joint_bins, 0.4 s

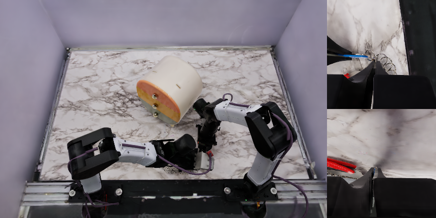R joints 31 102 55 -49 -18 39, 159 -120 13, -26 20 -94, -17 -97 -17, 3. L joints -72 99 45 12 17 23, 99 -97 34, -5 -76 -65, -98 16 -11, 3. Camera -164 38 965, 49 0 -87, -1 -100 0

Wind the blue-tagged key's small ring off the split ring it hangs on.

128 129 130 125 129 127 0 124 132 147 96 119 128 0
